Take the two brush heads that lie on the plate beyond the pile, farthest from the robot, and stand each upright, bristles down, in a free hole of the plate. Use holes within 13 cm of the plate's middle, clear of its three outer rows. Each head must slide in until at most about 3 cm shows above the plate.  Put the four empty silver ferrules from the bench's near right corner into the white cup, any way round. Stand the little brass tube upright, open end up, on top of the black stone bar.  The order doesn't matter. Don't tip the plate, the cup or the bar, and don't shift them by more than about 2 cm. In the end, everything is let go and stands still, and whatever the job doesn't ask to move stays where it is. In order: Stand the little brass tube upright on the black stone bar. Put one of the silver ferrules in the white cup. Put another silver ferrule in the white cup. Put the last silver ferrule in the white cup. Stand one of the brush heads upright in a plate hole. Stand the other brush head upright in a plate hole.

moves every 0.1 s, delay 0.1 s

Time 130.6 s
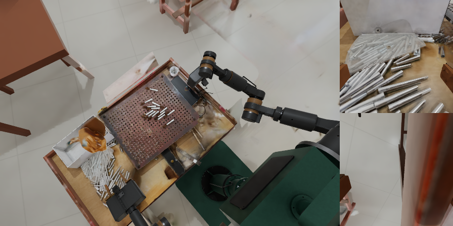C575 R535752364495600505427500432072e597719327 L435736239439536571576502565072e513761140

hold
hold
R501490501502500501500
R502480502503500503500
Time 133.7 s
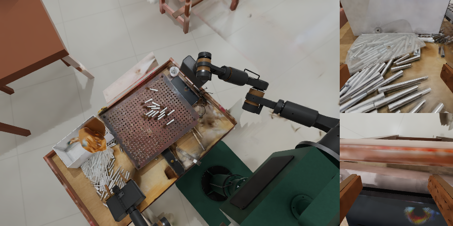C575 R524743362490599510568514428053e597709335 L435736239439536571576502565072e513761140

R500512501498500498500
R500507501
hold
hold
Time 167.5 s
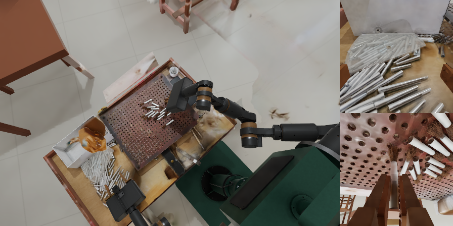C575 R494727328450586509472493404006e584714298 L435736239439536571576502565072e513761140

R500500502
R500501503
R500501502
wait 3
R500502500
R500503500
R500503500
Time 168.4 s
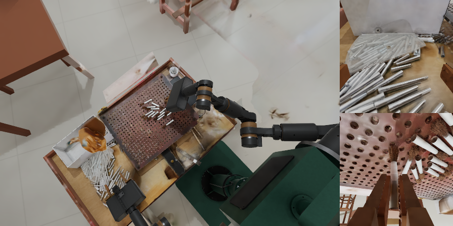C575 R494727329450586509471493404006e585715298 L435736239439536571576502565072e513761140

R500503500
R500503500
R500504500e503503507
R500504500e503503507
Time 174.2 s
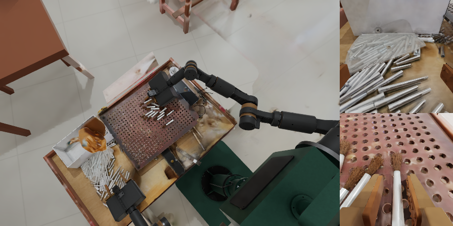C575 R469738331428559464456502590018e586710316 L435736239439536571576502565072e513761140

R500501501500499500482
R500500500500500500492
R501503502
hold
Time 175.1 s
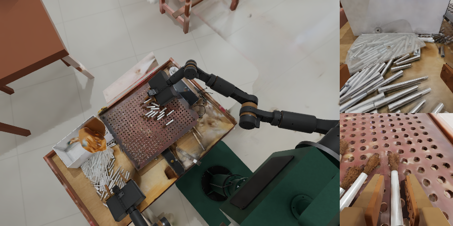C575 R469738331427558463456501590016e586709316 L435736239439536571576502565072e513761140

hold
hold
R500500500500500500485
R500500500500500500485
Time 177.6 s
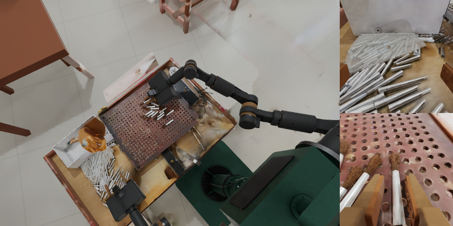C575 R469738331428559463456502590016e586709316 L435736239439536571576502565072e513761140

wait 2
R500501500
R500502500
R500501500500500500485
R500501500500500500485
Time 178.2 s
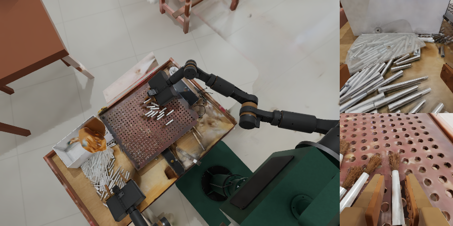C575 R469738331428558463456502590011e586709316 L435736239439536571576502565072e513761140

R501501500500500500493
hold
hold
hold
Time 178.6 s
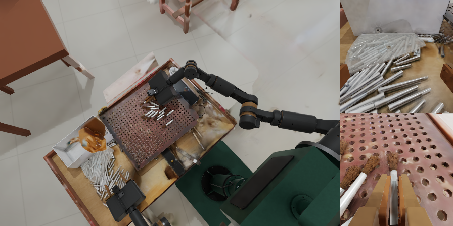C575 R469738332427558464456502590005e586709317 L435736239439536571576502565072e513761140

R500490500504497502506
R500479500507494503500
R504478500517487507500
R509482503527480511500e502502502
R509487501530477512500
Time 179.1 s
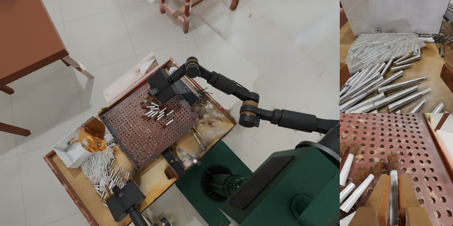C575 R471732331429560464443481580005e587709319 L435736239439536571576502565072e513761140

R510492501531476512500
R511495501531476512500
R511496501531476512500
R512496500531475511500
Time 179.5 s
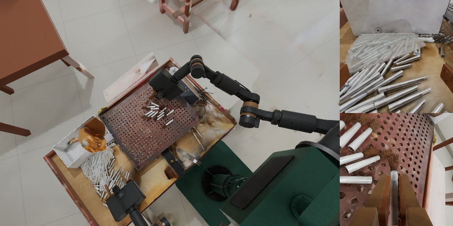C575 R475729332430564468429439534005e588711319 L435736239439536571576502565072e513761140

R512496501531475509500
R512496501531475508500
R513496501531474508500e509503512
R512496501532474507500e509503513
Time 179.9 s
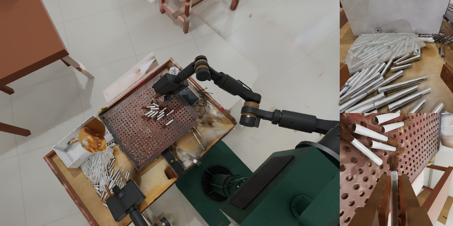C575 R481727332433569472437427472005e591714321 L435736239439536571576502565072e513761140

R512498503532474507500
R512498502532476502500
R512499502533479497500
R510500501531483492500
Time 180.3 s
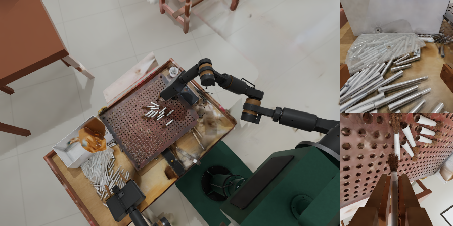C575 R487727333438577484462453421005e593714325 L435736239439536571576502565072e513761140

R508501501530488488500
R505500501522492491500
R502499499513495495500
R501500500506498498500e496500492
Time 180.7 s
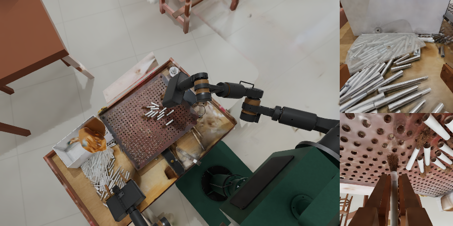C575 R490727333450587506474491404005e590708325 L435736239439536571576502565072e513761140

Re498503493
R500500498
hold
hold
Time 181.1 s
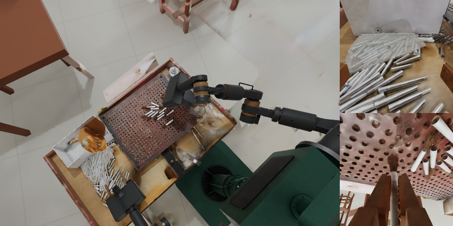C575 R490727334451587509474495404005e589708323 L435736239439536571576502565072e513761140

hold
hold
R499503501
R499506501
R499506501
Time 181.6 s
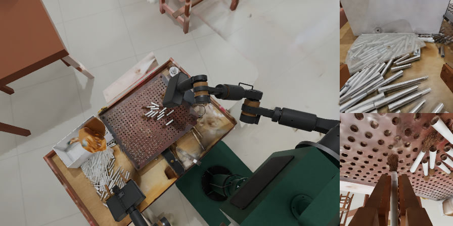C575 R490728334451587509474495403005e589708323 L435736239439536571576502565072e513761140

R499505501
R500503501
Re499502495
Re498502495
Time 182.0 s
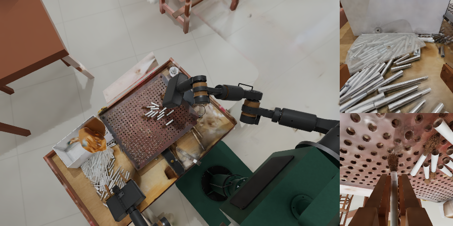C575 R490729335451587509474496404005e590709322 L435736239439536571576502565072e513761140

hold
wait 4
R500501500
R501503500
R501503500
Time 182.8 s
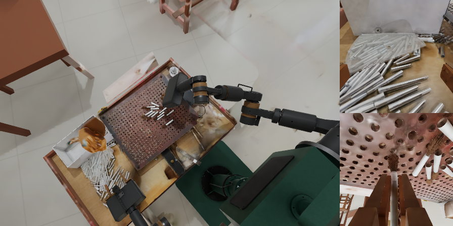C575 R490730334451587509474495403005e590710322 L435736239439536571576502565072e513761140

R501502500
R500503500
R500504500
R500504500e499504492
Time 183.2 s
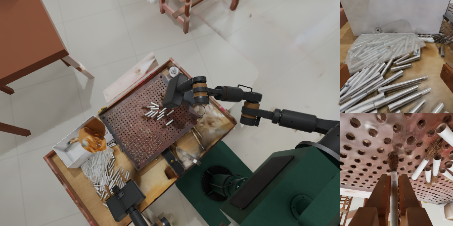C575 R490731334451587508474495403005e590711321 L435736239439536571576502565072e513761140

R500503500e498504491
R500503498
R500503500
hold
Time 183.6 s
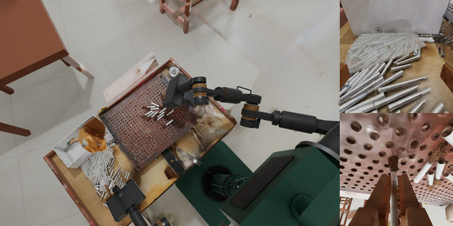C575 R490732334451587509474495403005e590712319 L435736239439536571576502565072e513761140

hold
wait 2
R500505500
R500510500
R500511501
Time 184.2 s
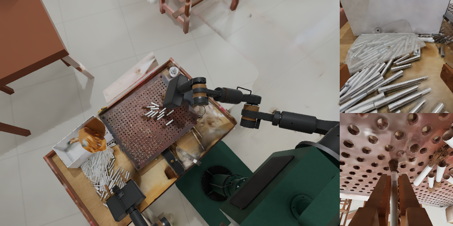C575 R490734334451587508474495403005e590713319 L435736239439536571576502565072e513761140

R500510501
R500506500500500500514
R500502500500500500513
R500500500500500500506
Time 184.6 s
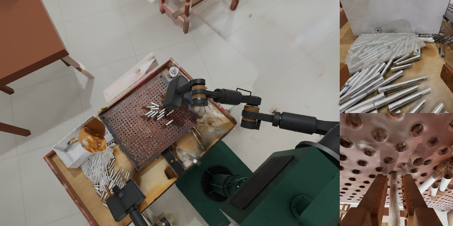C575 R490737334451587508474495403018e591715318 L435736239439536571576502565072e513761140

hold
hold
hold
R500491500
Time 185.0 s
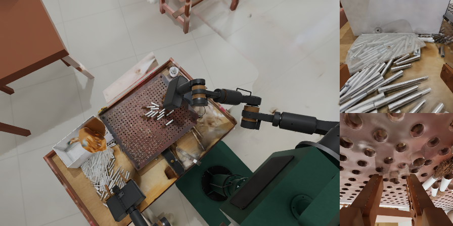C575 R490737334451587508474495403018e591714318 L435736239439536571576502565072e513761140

R500483500
R508472490500500500511
R517465479500500500511
R519469475500500501517
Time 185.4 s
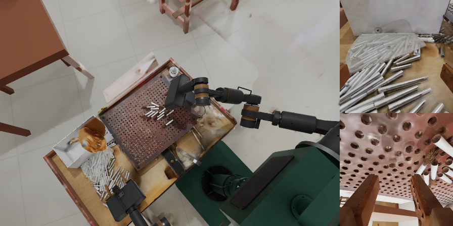C575 R493729332452587509474496404027e590712319 L435736239439536571576502565072e513761140

R519475475500500501512
R513483482500500500509
R508490490e496502488
R503495495e497503490
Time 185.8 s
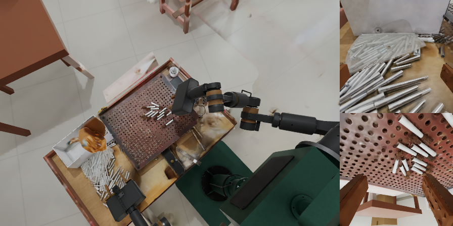C575 R500719323452587509474496404044e588712316 L435736239439536571576502565072e513761140

R500499497
hold
hold
hold
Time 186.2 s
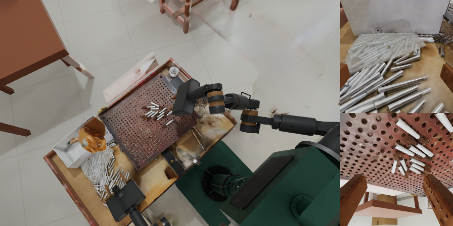C575 R500718322452587509474496404045e588712314 L435736239439536571576502565072e513761140

hold
hold
hold
hold
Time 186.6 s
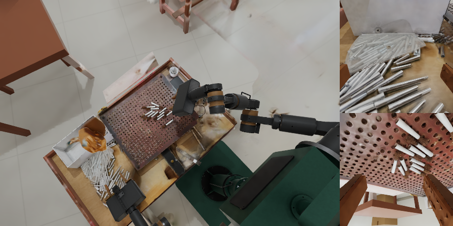C575 R500718322452587509474496404045e588712314 L435736239439536571576502565072e513761140

hold
hold
hold
hold
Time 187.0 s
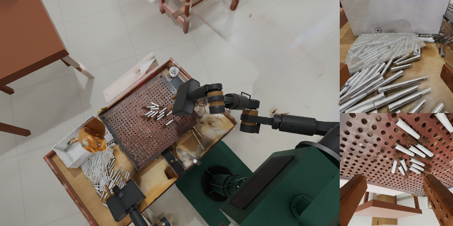C575 R500718322452587509474496404045e588712314 L435736239439536571576502565072e513761140

hold
hold
hold
hold
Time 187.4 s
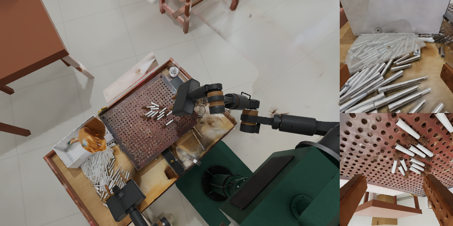C575 R500718322452587509474496404045e588712314 L435736239439536571576502565072e513761140

done
